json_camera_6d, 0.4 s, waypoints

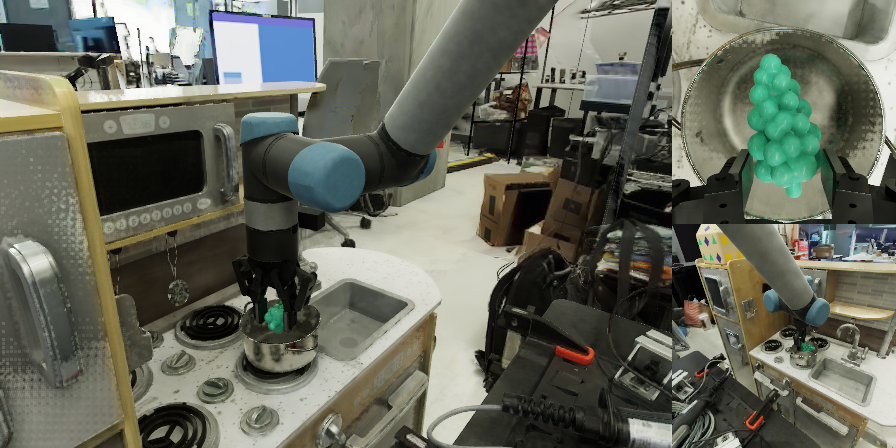R -94 141 683, -2 94 35, 90 17 -40, 41. Camera 478, 2 -93 -36
{"arm": {"position": [-0.094, 0.141, 0.683], "rotation": [0.436, -0.307, 0.846, 0.900, 0.170, -0.402], "gripper": 0.041}}

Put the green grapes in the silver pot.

{"arm": {"position": [-0.094, 0.167, 0.694], "rotation": [0.436, -0.308, 0.845, 0.899, 0.172, -0.402], "gripper": 0.001}}
